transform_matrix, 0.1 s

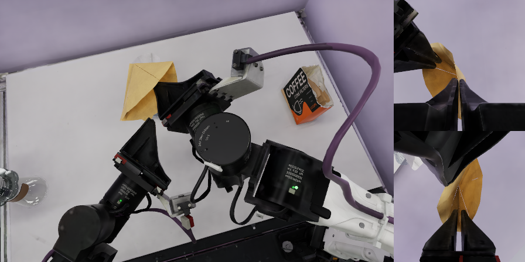R 350 -1 408, 97 19 -15, 0 62 79, 5. L 306 38 356, 64 -76 8, 20 6 -98, 1. Camera 138 -3 781, 31 -8 -95, -25 -97 0
right matrix: -0.243 0.003 0.970 0.350 0.763 0.618 0.189 -0.001 -0.599 0.786 -0.152 0.408; gripper: 0.005
left matrix: -0.742 0.202 0.639 0.306 -0.641 0.064 -0.765 0.038 -0.195 -0.977 0.082 0.356; gripper: 0.001

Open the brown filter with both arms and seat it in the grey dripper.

right matrix: -0.245 0.006 0.969 0.349 0.759 0.623 0.188 -0.002 -0.603 0.782 -0.157 0.406; gripper: 0.004
left gripper: 0.000
